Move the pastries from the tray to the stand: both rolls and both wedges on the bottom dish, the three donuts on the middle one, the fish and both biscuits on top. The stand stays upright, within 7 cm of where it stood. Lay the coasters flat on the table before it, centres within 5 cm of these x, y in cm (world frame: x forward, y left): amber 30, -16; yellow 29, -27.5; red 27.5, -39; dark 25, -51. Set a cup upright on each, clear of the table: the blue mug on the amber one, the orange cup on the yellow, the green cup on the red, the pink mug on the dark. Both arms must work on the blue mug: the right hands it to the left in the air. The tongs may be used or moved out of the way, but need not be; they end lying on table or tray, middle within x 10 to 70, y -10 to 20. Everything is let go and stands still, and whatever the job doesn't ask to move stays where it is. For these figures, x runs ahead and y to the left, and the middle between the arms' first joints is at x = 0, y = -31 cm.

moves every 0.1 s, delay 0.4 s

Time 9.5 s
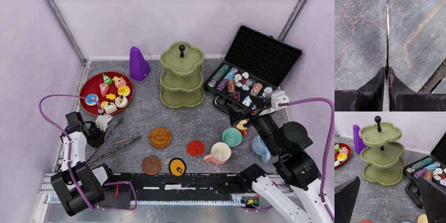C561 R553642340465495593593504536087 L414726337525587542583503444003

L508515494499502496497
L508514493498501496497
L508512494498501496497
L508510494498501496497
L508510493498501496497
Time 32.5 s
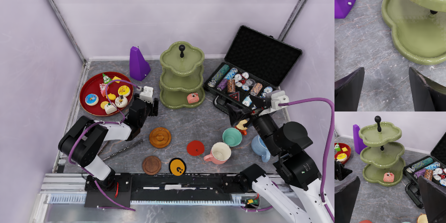C561 R553642340465495593593504536087 L466714385527531591596503471064

L476503486497520502500
L481503484497522502500
L483504483496524502500
L475502483496525502500
L480498488498520501500
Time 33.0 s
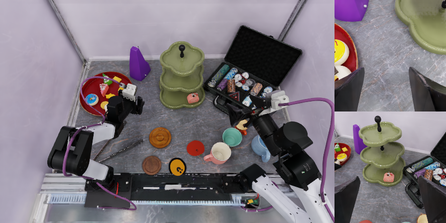C561 R553642340465495593593504536087 L452710387536531588592503461064

L483492489499523500495
L484493487499524500495
L475495487498525500500
L480500487497521499500
L484505483495522498500
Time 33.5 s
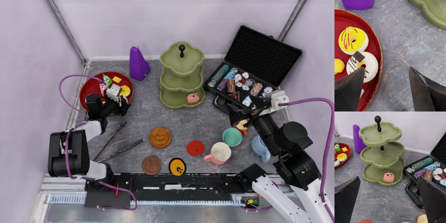C561 R553642340465495593593504536087 L437711385549536580585504447063

L485505480495524497500
L478501482495524496500
L481500483496520495500
L491501479496519494500
L501501476496518492500
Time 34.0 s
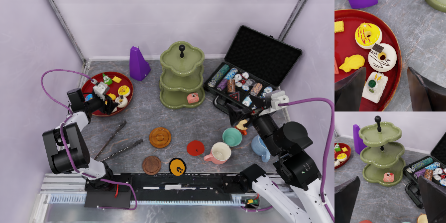C561 R553642340465495593593504536087 L424709385558539571575507434059

L500498480497516492500
L499496483498513491500
L501495484498510491500
L505494485498509490500
L506492487498507490500
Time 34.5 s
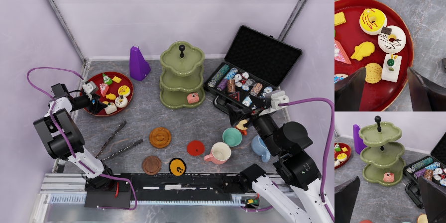C561 R553642340465495593593504536087 L411709384569545557561507421059

L505491490499506490500
L504492491499505490500
L504492492499505490500
L506492493499503490500
L508492493499502490500
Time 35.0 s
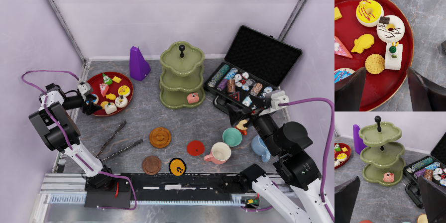C561 R553642340465495593593504536087 L406710382572547551555506417059

L510492493499501490500
L510492495499500491500
L509492496500500491500
L509493497500500491500
L508493497500499491500
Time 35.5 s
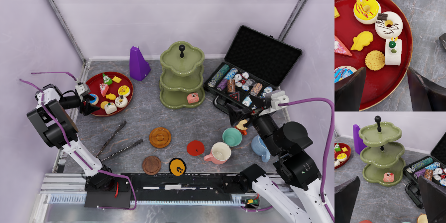C561 R553642340465495593593504536087 L405710381575547547551505414059

L506494498500499493500
L504495500500499495500
L503497500
hold
hold
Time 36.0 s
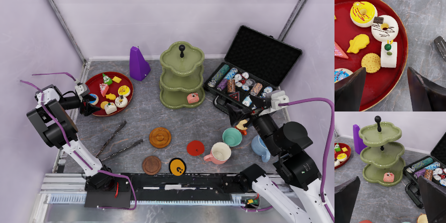C561 R553642340465495593593504536087 L406709380577543547551502414059

hold
hold
hold
hold
hold
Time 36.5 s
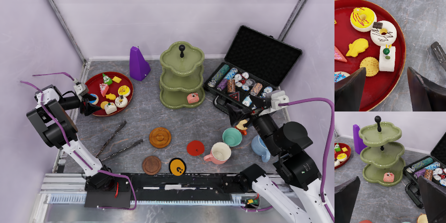C561 R553642340465495593593504536087 L407707380578540547551501414059

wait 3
L508510508500503501500
L516519515500506500500
L519531519500506500500
L520539520499507500500
L514537515501504501500
L509535509
L506528503
L506521501
L506516501
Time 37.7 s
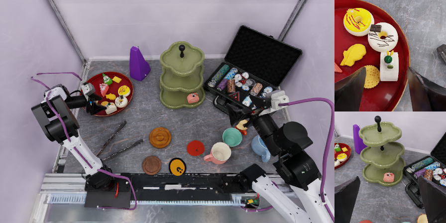C561 R553642340465495593593504536087 L412716385581540542546500411059

L506513500
L506509499
L505507498
L505505497
L505504497
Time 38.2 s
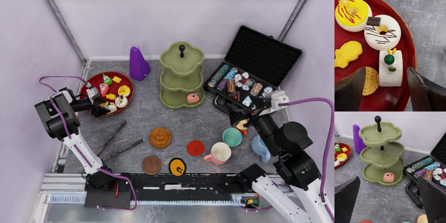C561 R553642340465495593593504536087 L414724386581540542546500411059

L506504497
L505504497
L505504497
L505503497
L503502498499500500460
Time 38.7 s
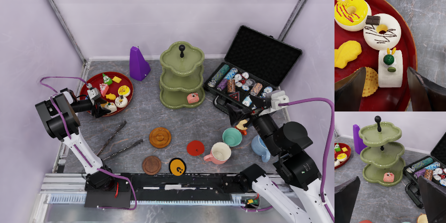C561 R553642340465495593593504536087 L414725386581541543546501411059

L501501499499500500460
L500499500500500500470
L499499501500500500488
L499499501501500500489
L499499501501500500489
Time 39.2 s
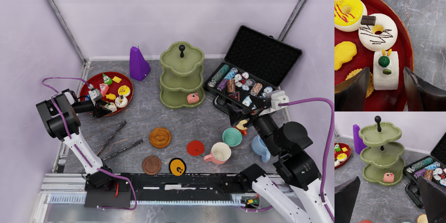C561 R553642340465495593593504536087 L415727385581540542546499411031

L498482501
L497465500
L493450499
L490437497
L491447496
L495464493
L497482492
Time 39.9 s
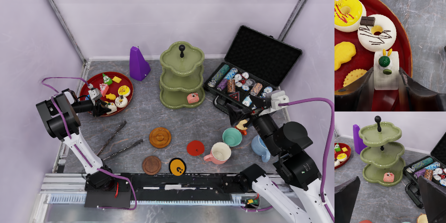C561 R553642340465495593593504536087 L415725385582540541546498411030

L498490493
L497490496
L496490498
L496491499
L497491500
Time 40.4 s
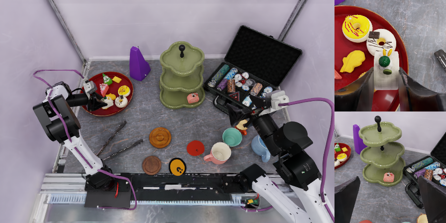C561 R553642340465495593593504536087 L414712385582540540545499410030

L498492502
L499495502
L500498502
hold
hold
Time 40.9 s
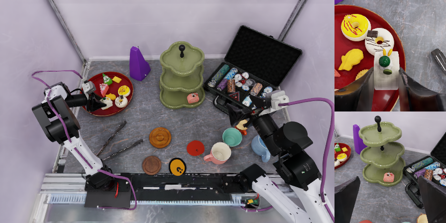C561 R553642340465495593593504536087 L414711384582540541545499411030

hold
L514499507500502498490
L527497513501504496490
L539494519502506494490
L535494517502506494490
L536494518502506493490
L535494520502505493490
L541494524502506492490
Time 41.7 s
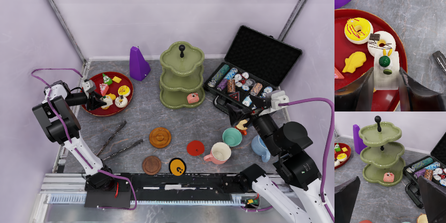C561 R553642340465495593593504536087 L417709386583539540543500410031

L534496521502505493490
L536499522502505493490
L535502523501505492490
L541505526501506491490
L535508520500506492490
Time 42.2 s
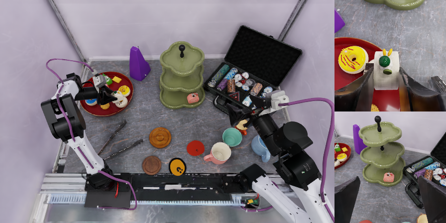C561 R553642340465495593593504536087 L432706392589533532534500406031

L536511521500506492490
L535512523500506492490
L540513525501506492490
L546517526501508492490
L547517526502508492490
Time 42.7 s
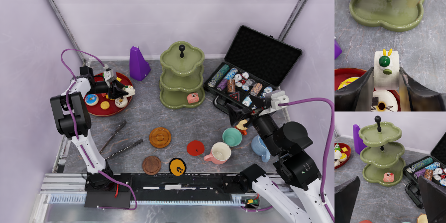C561 R553642340465495593593504536087 L443705397592527528529500404031

L540517523502507492490
L539516523502506493490
L540514523503506493490
L533511520503505494490
L537511518503504495490
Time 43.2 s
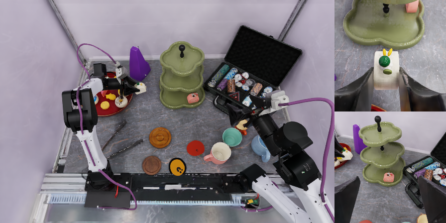C561 R553642340465495593593504536087 L457709404596520520521499402031

L538511517502504496490
L541510516503503497490
L544512515502502498490
L542513512
L538512513
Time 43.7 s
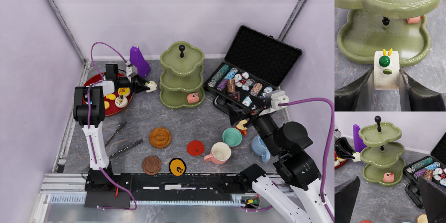C561 R553642340465495593593504536087 L470713410598513515515499401032

L525511514501496500490
L522512514501495500490
L520514513501495501490
L519515513501495501490
L517519510501496501490
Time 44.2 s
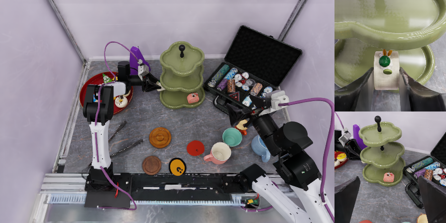C561 R553642340465495593593504536087 L484714411599510508508499400032

L513521509501496501490
L509523509501496501490
L507522509500496501490
L506521508501496501490
L506520508501496501490
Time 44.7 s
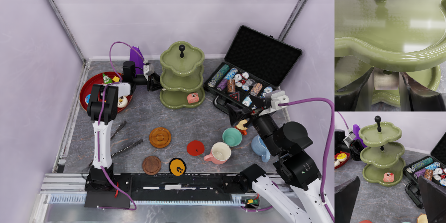C561 R553642340465495593593504536087 L490715413599509509509500400032

L506520508501496501490
L506519507501496501490
L506517507501496501490
L506514506501496501490
L506513506501497501490
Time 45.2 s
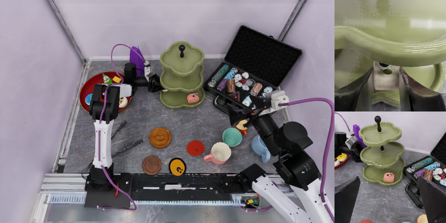C561 R553642340465495593593504536087 L490719413599509509509500400032

L506513505501497501490
L506514505500497501490
L505512504500497501490
L503508504
L501502503
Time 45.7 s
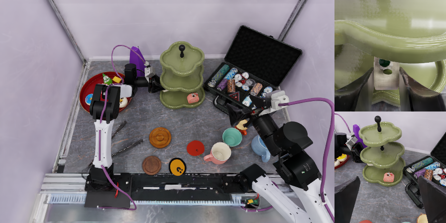C561 R553642340465495593593504536087 L490720414599509510510500400032

L499498503
L499498501
hold
hold
hold
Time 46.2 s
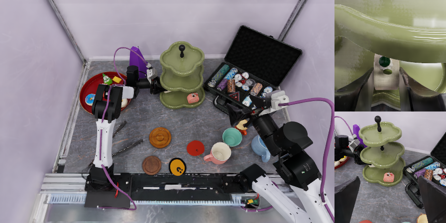C561 R553642340465495593593504536087 L492724415599510512513500401032

L499499500500500500515
L499499500500500500515
L499499500500500500513
hold
hold
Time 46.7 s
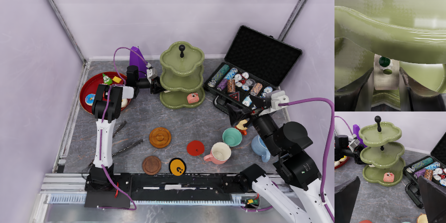C561 R553642340465495593593504536087 L492724415599510513513501401032

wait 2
L486493498
L472488496
L461482493
L463481492
L461477491500498500500
L463478488499496501500
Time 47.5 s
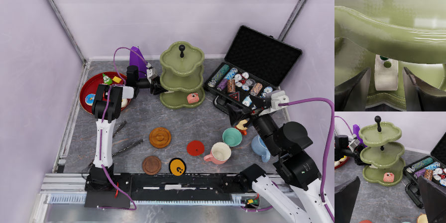C561 R553642340465495593593504536087 L491724415599511513513500401046

L460483485497494501500
L458485487496489502500
L452487492495482503500
L452491495494478505506
L454492498494475505506
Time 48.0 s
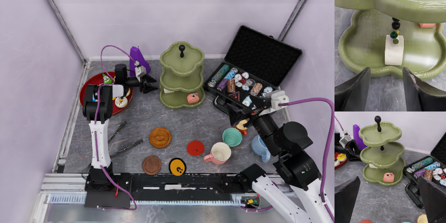C561 R553642340465495593593504536087 L476719415597512520520499402046

L455492502495473506506
L454493502494472506500
L452493504495471506500
L451492504495471506500
L450493503495470506505
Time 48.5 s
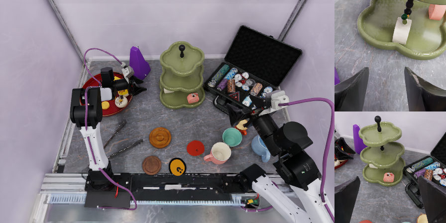C561 R553642340465495593593504536087 L460717413591518538540494409051

L450494503494470506505
L450495501494470506505
L449496500493470506500
L448499498492470505500
L448500497492470505500
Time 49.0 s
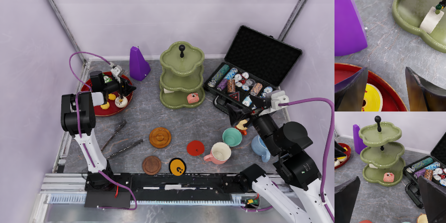C561 R553642340465495593593504536087 L442715414570528566570492429057

L447500496492470505505
L448501495491469505505
L462500495493477504500
L464500494494478504500
L466498495495480503500
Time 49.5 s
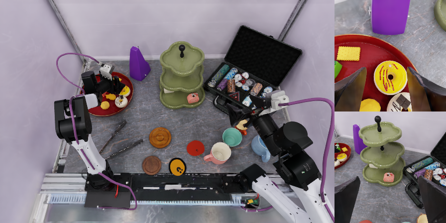C561 R553642340465495593593504536087 L426713416545536581588494454059

L465496496496481503500
L472492497498485503500
L475489498499487503500
L479486500500488503500
L479484502501489503500
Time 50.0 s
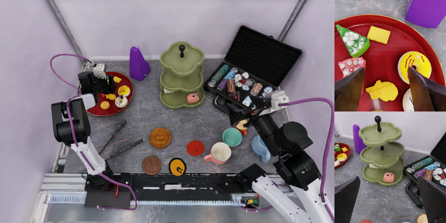C561 R553642340465495593593504536087 L414715415521546586598495478063

L480483502502489503500
L480484501502490503500
L481484501502490503500
L481484501502491503500
L483483502502492502500
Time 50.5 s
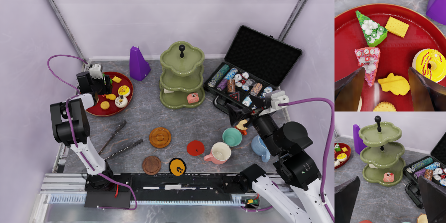C561 R553642340465495593593504536087 L407717414509550586600497491063

L486483502503494502500
L489484501503495501500
L492485501503496501500
L493485501503497501500
L493485501503497501500
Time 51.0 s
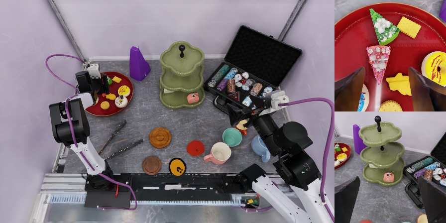C561 R553642340465495593593504536087 L403717414501552585600499500063

L493485502503498502500
L494485502503498501500
L496488502503498501500
L498495501
hold
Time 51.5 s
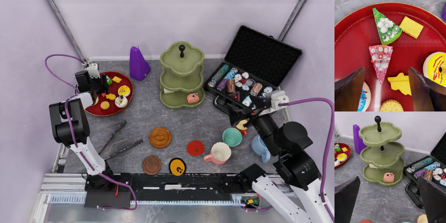C561 R553642340465495593593504536087 L402716414500552585600499501063

L501504500
L501504500
L501504500
L501503500
L501503500
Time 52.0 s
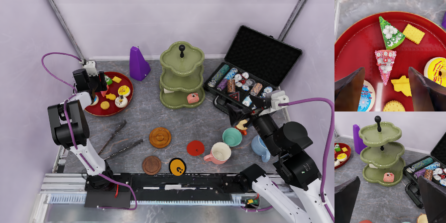C561 R553642340465495593593504536087 L401712415497549587600500503063

L501503500
L501504500
L501503500
L501503500
L500512511499501500500
L499520522499502500500
L499531528
L498536529
L498532522
L499526518503502501500
L500517514504502501500
L501512512504502501500
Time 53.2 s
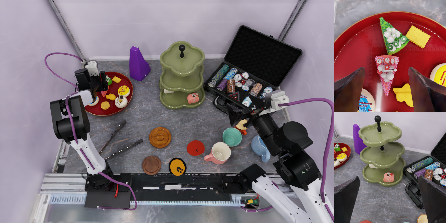C561 R553642340465495593593504536087 L400719419498551586600499503063

L502509509503502501500
L503508506502502501500
L503507504
L504506502
L504506501
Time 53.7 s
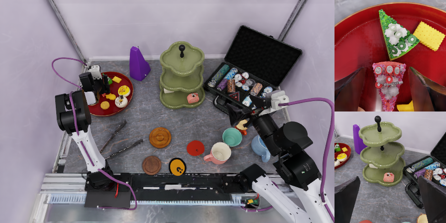C561 R553642340465495593593504536087 L399729423498551586600499503063

L504507500
L505508499
L504509499
L504509499
L504507499
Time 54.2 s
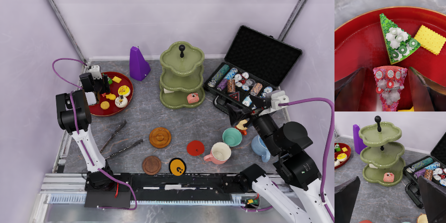C561 R553642340465495593593504536087 L398729425497549587600500503063

L504503499500501500466
L504500500500501500466
L503499500500501500475
L502500499500501500488
L501500499500501500488
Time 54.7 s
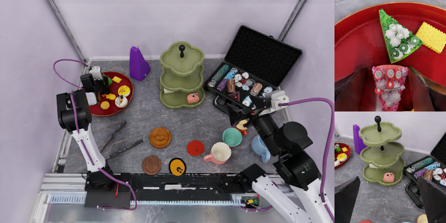C561 R553642340465495593593504536087 L399732424498550587600500503055

L500500499500500500488
L500483498
L500466496
L500451493
L500436490
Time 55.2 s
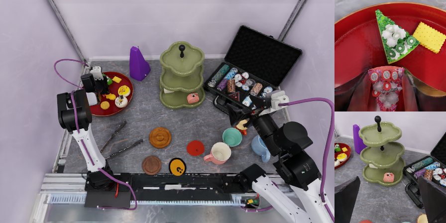C561 R553642340465495593593504536087 L400732425498550587600500502041

L499443494
L498460497
L497478500
L497489500
L497488501
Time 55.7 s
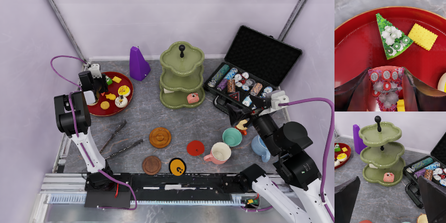C561 R553642340465495593593504536087 L400721422499550586600500502041

L497486503
L497485503
L497486503
L497489502
L498491501
